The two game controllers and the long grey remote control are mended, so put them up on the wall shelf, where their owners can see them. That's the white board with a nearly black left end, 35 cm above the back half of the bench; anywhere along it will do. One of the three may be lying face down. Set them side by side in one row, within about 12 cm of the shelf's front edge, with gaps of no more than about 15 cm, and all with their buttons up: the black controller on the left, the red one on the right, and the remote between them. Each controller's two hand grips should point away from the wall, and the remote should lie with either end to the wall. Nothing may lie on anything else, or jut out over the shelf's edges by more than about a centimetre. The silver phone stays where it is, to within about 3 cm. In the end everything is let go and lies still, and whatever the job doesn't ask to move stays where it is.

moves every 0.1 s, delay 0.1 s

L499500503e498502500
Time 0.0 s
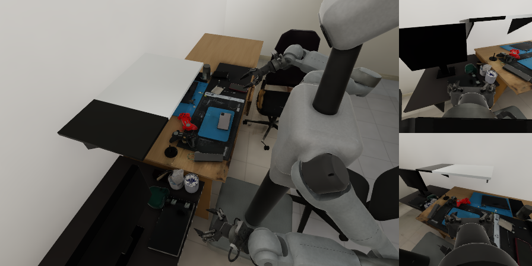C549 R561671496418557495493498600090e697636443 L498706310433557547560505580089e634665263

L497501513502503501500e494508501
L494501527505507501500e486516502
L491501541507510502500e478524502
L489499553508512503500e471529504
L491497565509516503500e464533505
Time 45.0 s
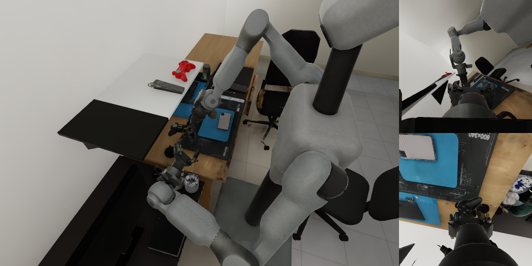C549 R478709435456588515487510401067e562574465 L490677392544500590566568468089e533677271

R524429492496492506490e563446497
R530433488495492505490e569452496
R535439485495493505490e571459494
R537446483495494505490e571468493
R539454481495494504490e569476493
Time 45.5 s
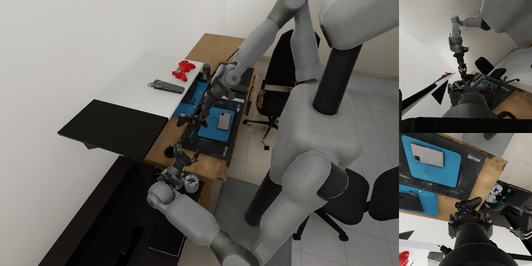C549 R494680427450586500502501400067e591551462 L490677392544500590566568468089e533677271

R537461480495494504490e564483494
R532468481495495504490e557490494
R527476484496496503490e547495495
R520482489497497503490e536498497
R510488494498498503490e523500498
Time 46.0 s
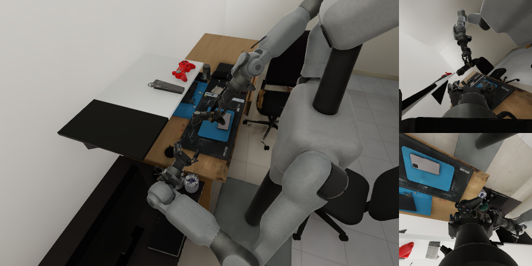C549 R513667417448585488511492401067e616544459 L490677392544500590566568468089e533677271

R502492498e511500499
R498495500
R496496501
R496496501
R496496501
R496496501
R497496501
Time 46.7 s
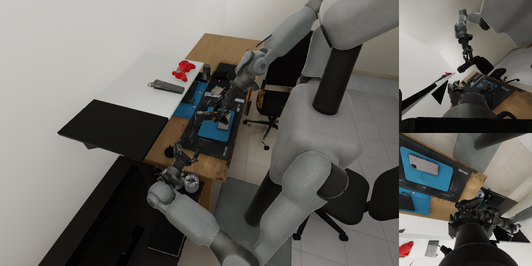C549 R515665416447584486513491401067e621544459 L490677392544500590566568468089e533677271

R498497501
hold
hold
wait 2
R493496499500499501490e497499499
R474485497499495504490e490499498
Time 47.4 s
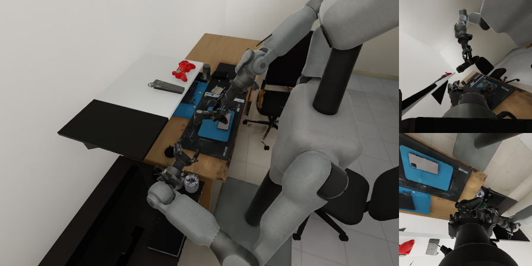C549 R514664416446583486513491401067e621544459 L490677392544500590566568468089e533677271

R452472496499490508490e481498498
R436461497500487511490e474498497
R431457498502484511490e469499496
R433458499503482510490e466500496
R441463502504483509490e466501496
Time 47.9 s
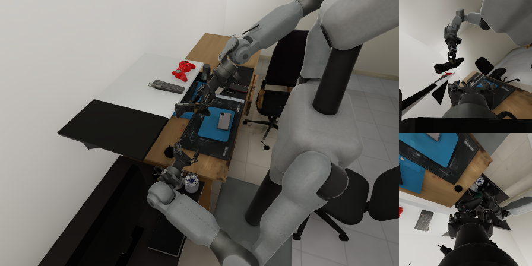C549 R488647413439574472537495407067e611543458 L490677392544500590566568468089e533677271

R452471504505486506490e470502496
R466480504504489504490e475502496
R479488502503493502490e484502497
R491496501502497501490e492501499
R497500499
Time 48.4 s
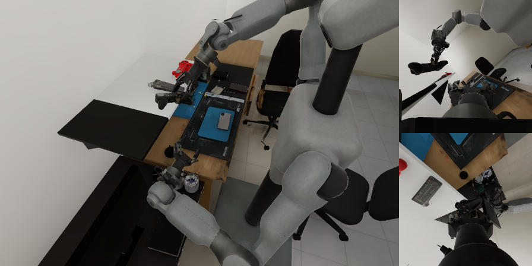C549 R471636415439571464555505416067e600544457 L490677392544500590566568468089e533677271

R500501497
R500501498
R500500498
R500500498
R500500498
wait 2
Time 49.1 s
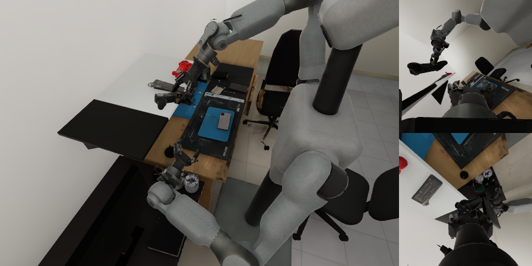C549 R470636415439571464555505417067e599544457 L490677392544500590566568468089e533677271

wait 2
R497499499500499500490e496501500
R488496498502494501490e488502499
R477493498505489503490e476505497
R468493499507485503490e466508496
R467498501509481501490e457513495
R468505505512479500490e452517493
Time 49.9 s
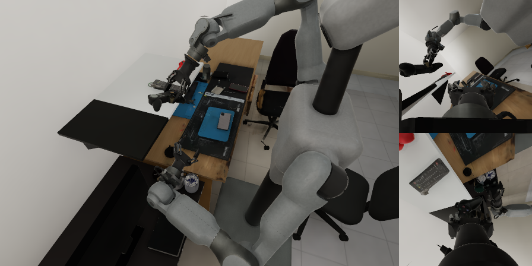C549 R464634414444572459567511427067e592546456 L490677392544500590566568468089e533677271

R472512510513480498490e451520492
R477517514514481495490e453523492
R482520518514484494490e456525492
R487519519512488494490e464523493
R492516516509491495490e473519494
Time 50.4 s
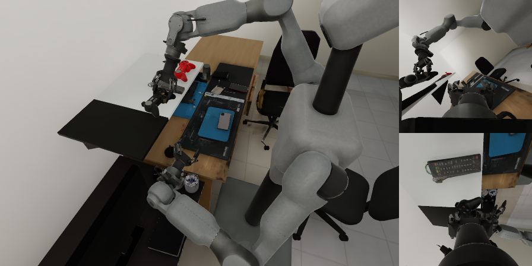C549 R453641420465586461590519461067e568556452 L490677392544500590566568468089e533677271

R494510511505495497490e483513496
R496504505e492506498
R498501502
hold
hold
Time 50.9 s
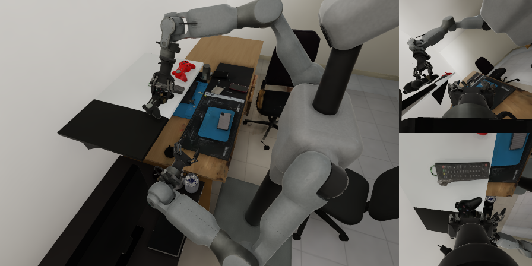C549 R452644424471589465593518469067e562561451 L490677392544500590566568468089e533677271

hold
R500504501
R500508501
R501510501
R501509501
R501506502e500507511
R500506502e500508512
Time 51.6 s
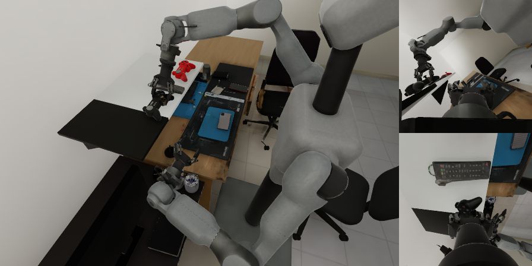C549 R452648424471589465593518469067e561562452 L490677392544500590566568468089e533677271

R500505500
R500506501
R500504501
R500502501
Re500504506
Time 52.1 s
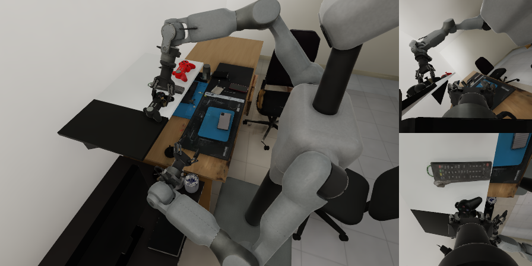C549 R451650424471589465593518469067e561564454 L490677392544500590566568468089e533677271

Re500504506
hold
hold
hold
R501500500501500500523
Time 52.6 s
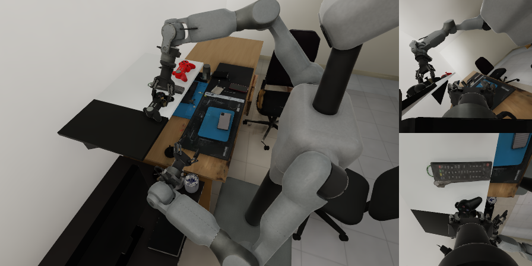C549 R451650424471589465593518469067e561564456 L490677392544500590566568468089e533677271

R501500500501500500523
R500500500500500500520
R500499500500500500507
hold
hold
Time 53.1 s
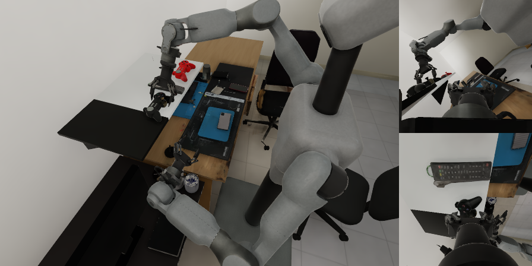C549 R452650424471589465593518469088e562564456 L490677392544500590566568468089e533677271

hold
R504477505
R508454510
R502461510
R498484506
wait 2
